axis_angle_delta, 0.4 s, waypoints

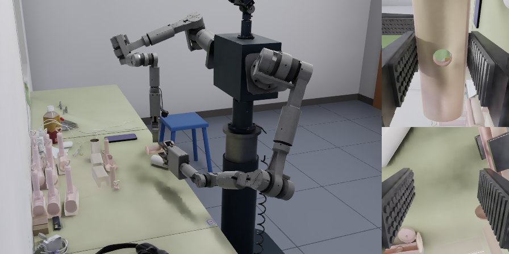R 355 -76 175, 2 1 -100, 23 97 1, 47. L 342 -26 139, 15 -99 0, 1 0 -100, 35. Base. Camera 770 1597 846, -30 -89 -34, -95 32 0

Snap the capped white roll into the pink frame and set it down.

right position: -2.3 -2.3 -0.7; rotation: -0.13 0.27 -0.95 4.3; gripper: 4.9
left position: 1.7 0.7 0.1; rotation: 0.05 0.38 0.92 1.7; gripper: 2.5
base: 0.0 0.0 -0.2
